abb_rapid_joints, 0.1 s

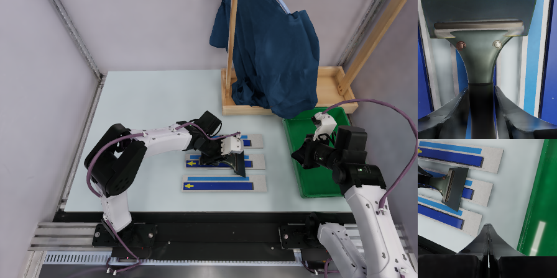R joints -5 44 38 -36 -27 -1, 226 -248 172, 70 40 -59, 28 -92 -29, 0. L joints -42 109 67 -23 24 42, 269 -2 39, 1 -57 -82, -100 0 -2, 29. Camera -126 11 858, 51 2 -86, 1 -100 -2
T_ROB_R: MoveAbsJ [-5.0,44.3,37.8,-35.8,-26.9,-1.4], vmax, fine, tool0;
T_ROB_R: g_MoveTo 0.0;
T_ROB_L: MoveAbsJ [-42.2,109.0,66.6,-22.6,24.1,42.5], vmax, fine, tool0;
T_ROB_L: g_MoveTo 28.8;

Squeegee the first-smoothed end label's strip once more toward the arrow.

T_ROB_L: MoveAbsJ [-42.3,108.6,66.3,-22.8,24.1,42.5], vmax, fine, tool0;
T_ROB_L: g_MoveTo 71.1;
